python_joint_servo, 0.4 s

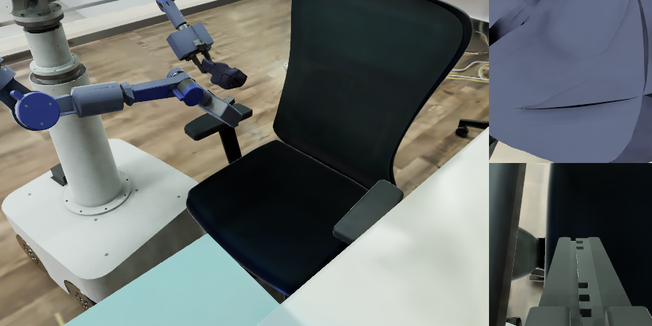R joints -14 111 13 -53 34 40 -13, 274 275 686, 10 65 -75, 99 -14 1, 0. L joints 63 23 11 -121 76 81 -123, 43 423 741, 70 -5 -71, -7 -100 0, 42. Camera 906 -510 1353, -46 62 -64, 80 60 0
right.servo_j([-0.243, 1.946, 0.220, -0.922, 0.592, 0.705, -0.235])
right.gripper.move(0.000)
left.servo_j([1.097, 0.403, 0.192, -2.110, 1.327, 1.422, -2.155])
left.gripper.move(0.042)

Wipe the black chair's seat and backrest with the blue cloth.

right.servo_j([-0.258, 1.984, 0.229, -0.832, 0.603, 0.656, -0.277])
left.servo_j([1.093, 0.405, 0.190, -2.106, 1.324, 1.419, -2.150])
left.gripper.move(0.030)
